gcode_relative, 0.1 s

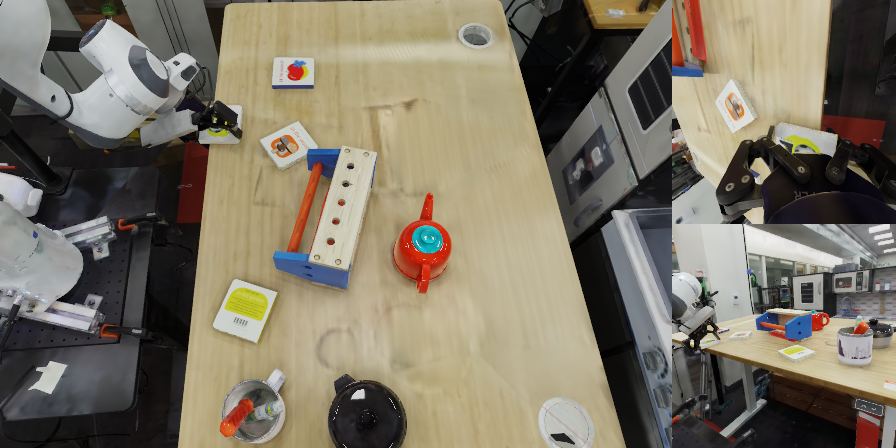R 381 261 -9, 48 -4 -88, -87 9 -48, 89. Camera 588 -392 848, 3 45 -89, 100 -6 1

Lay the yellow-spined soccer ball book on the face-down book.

G91 G1 X0.0 Y0.0 Z0.0 A-0.3 B0.0 C0.0 S88.6
